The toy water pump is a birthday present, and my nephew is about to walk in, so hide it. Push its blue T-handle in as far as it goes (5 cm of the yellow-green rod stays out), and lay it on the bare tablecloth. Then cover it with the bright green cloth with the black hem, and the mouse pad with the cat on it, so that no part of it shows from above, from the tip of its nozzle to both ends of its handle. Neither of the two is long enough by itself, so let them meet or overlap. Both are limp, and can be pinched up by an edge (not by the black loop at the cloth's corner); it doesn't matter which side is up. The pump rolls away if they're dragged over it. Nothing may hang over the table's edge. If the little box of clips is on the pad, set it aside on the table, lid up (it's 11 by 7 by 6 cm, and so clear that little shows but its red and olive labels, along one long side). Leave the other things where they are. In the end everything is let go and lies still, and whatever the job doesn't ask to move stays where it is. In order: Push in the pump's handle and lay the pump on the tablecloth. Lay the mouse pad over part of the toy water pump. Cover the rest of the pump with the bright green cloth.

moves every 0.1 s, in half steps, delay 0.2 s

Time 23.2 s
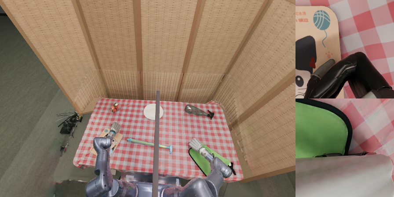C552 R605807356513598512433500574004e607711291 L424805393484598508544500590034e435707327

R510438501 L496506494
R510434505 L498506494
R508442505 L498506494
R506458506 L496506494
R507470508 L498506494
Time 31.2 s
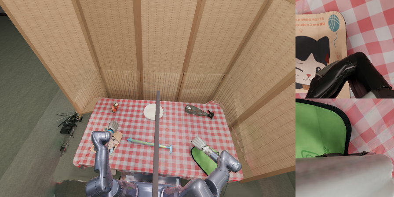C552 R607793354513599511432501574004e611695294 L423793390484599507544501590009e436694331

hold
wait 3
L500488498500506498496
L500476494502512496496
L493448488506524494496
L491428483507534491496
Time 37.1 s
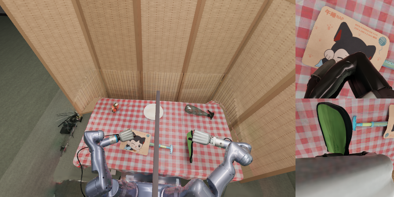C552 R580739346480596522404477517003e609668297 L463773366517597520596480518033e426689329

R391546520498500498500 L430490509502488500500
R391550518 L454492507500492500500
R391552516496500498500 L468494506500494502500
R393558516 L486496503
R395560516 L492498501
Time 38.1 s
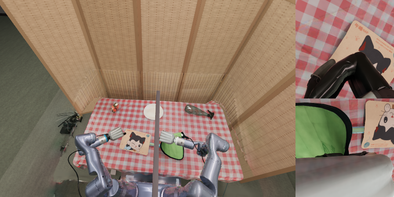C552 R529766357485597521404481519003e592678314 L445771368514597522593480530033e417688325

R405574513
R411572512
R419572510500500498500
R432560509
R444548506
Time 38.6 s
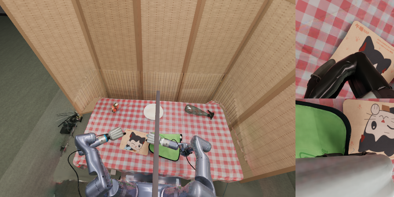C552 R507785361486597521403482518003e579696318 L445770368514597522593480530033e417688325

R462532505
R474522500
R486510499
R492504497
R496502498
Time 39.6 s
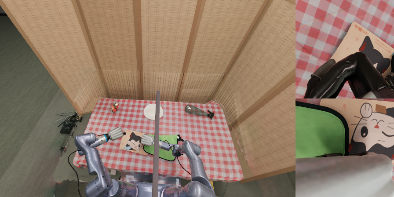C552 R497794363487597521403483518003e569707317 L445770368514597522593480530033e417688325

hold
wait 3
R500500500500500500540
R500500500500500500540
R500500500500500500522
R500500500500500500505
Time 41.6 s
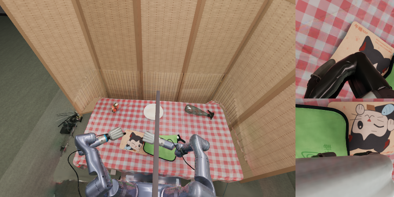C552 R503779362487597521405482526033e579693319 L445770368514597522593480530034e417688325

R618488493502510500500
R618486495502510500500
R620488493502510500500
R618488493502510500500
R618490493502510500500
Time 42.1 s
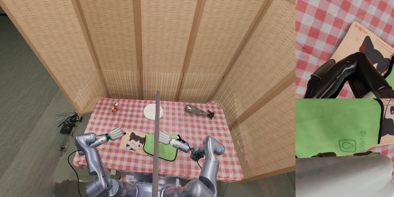C552 R532776360488597522408481534033e595687312 L445770368514597522593480530034e417688325

R618488493502510498500
R620488493502510498500
R612488494504508500500
R606488492504508498500
R584490494502506498500
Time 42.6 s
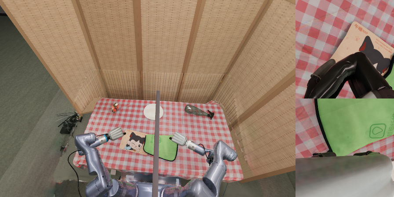C552 R561773358489597523411480542033e605684304 L445770368514597522593480530034e417688325

R568492497502504500500
R546494497
R532498496502502498500
R514498497
R506500498
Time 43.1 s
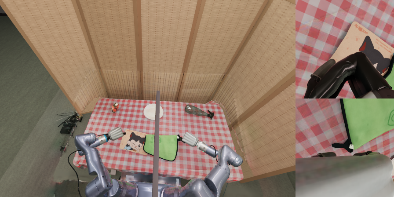C552 R578771357490596525413479546033e610686299 L445770368514597522593480530034e417688325

hold
hold
hold
hold
hold
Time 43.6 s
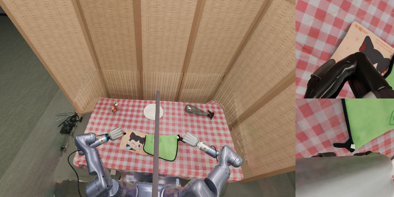C552 R579771356490596525414479546033e610686298 L445770368514597522593480530034e417688325

hold
hold
hold
hold
hold
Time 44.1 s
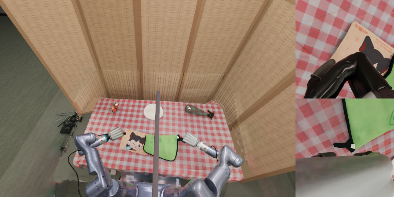C552 R579771356490596525414480546033e610686298 L445770368514597522593480530034e417688325

hold
hold
hold
hold
hold
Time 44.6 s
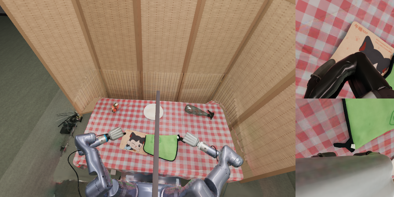C552 R579771356491596525413480546033e610686298 L445770368514597522593480530034e417688325

done
